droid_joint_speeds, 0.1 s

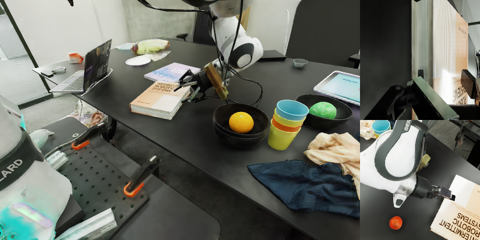R joints -22 71 27 -70 12 95 -37, 555 131 50, -56 63 -54, -19 54 82, 56. Camera 57 -314 405, 60 54 -59, 65 -76 -2

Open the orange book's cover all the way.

[0.00, 0.01, 0.00, 0.01, 0.00, 0.00, 0.00, 0.43]
